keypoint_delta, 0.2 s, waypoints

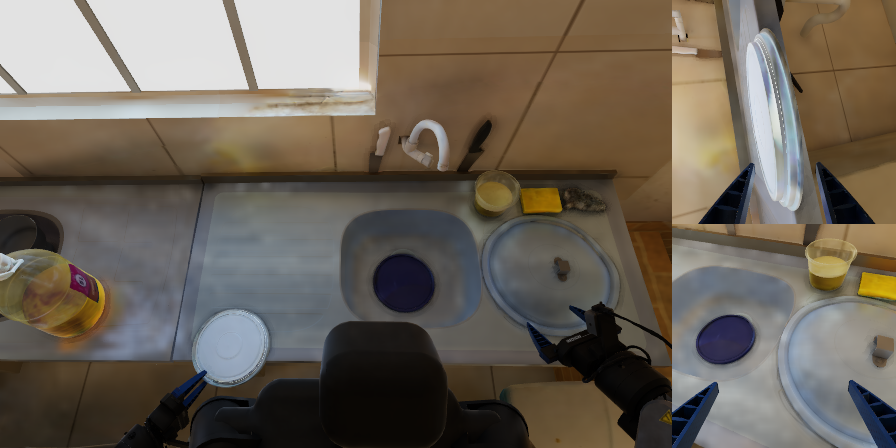R 418 909 233, -30 58 76, 94 3 34, 101. L -366 1064 138, 53 33 78, -18 94 -28, 45. Camera 1213, -4 89 46, 100 4 0

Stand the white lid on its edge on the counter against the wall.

L506503508508456512492541487
